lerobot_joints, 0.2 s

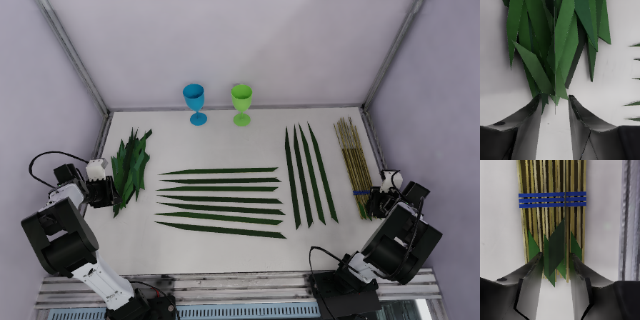R joints -51 80 31 -7 -27 -34, 224 -488 37, 67 -9 -74, -15 -99 -1, 27. L joints 24 109 66 -26 28 23, 375 405 43, 50 -29 -82, -14 -96 26, 26. Camera -132 26 985, 54 -7 -84, -14 -99 -1
{"right_j1.pos": -50.6, "right_j2.pos": 80.0, "right_j3.pos": 30.6, "right_j4.pos": -7.1, "right_j5.pos": -27.3, "right_j6.pos": -33.6, "right_grip.pos": 30, "left_j1.pos": 24.2, "left_j2.pos": 108.8, "left_j3.pos": 66.3, "left_j4.pos": -26.1, "left_j5.pos": 27.8, "left_j6.pos": 23.1, "left_grip.pos": 29}

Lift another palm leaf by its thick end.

{"right_j1.pos": -46.7, "right_j2.pos": 82.4, "right_j3.pos": 37.4, "right_j4.pos": -19.7, "right_j5.pos": -20.7, "right_j6.pos": -32.8, "right_grip.pos": 31, "left_j1.pos": 24.0, "left_j2.pos": 107.8, "left_j3.pos": 66.4, "left_j4.pos": -27.7, "left_j5.pos": 27.7, "left_j6.pos": 22.7, "left_grip.pos": 32}
